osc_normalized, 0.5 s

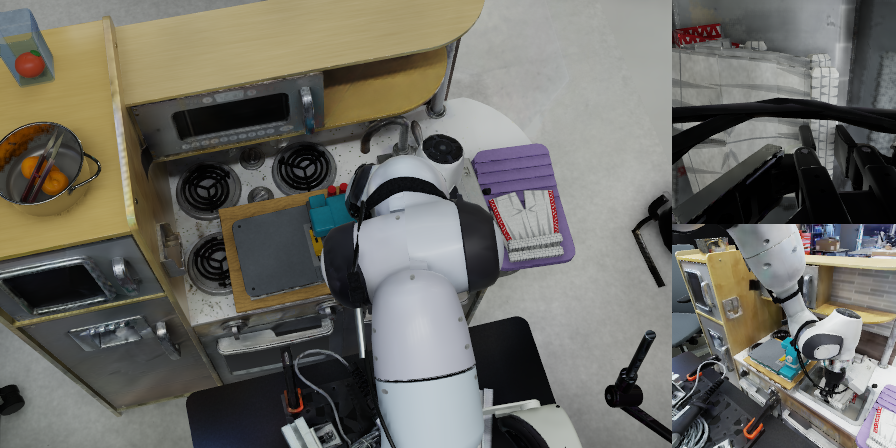R 585 -159 -14, -4 2 -100, -100 -5 4, 17. Camera -21 131 1462, 41 -8 -91, -19 -98 0

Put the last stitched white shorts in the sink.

[0.000, 0.001, -0.007, 0.001, -0.001, 0.000, 0.31]
